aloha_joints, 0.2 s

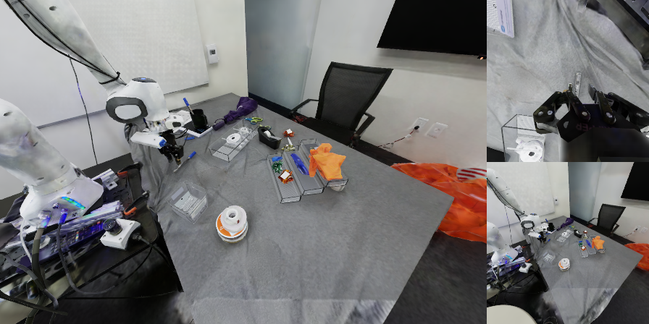R joints 29 10 -25 -161 12 167 -40, 349 -2 56, -6 -3 -100, -51 86 0, 45. Camera 314 -653 535, 39 62 -67, 82 -58 -6
[0.512, 0.178, -0.438, -2.810, 0.208, 2.911, -0.700, 0.51]

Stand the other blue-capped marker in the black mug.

[0.644, 0.383, -0.479, -2.394, 0.063, 2.387, -0.444, 0.50]
